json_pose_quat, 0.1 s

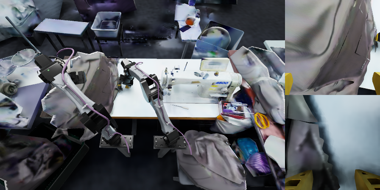R 411 166 23, -3 46 -89, -2 -89 -46, 46. L 259 379 312, 53 10 -84, 21 -98 1, 93. Camera -181 -15 934, 49 3 -87, 2 -100 -2
{"right": {"position": [0.411, 0.166, 0.023], "rotation": [0.238, -0.971, 0.005, 0.019], "gripper": 0.046}, "left": {"position": [0.259, 0.379, 0.312], "rotation": [0.023, -0.954, -0.102, -0.281], "gripper": 0.093}}

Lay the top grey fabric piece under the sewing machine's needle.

{"right": {"position": [0.411, 0.175, 0.021], "rotation": [0.238, -0.971, 0.006, 0.020], "gripper": 0.002}}
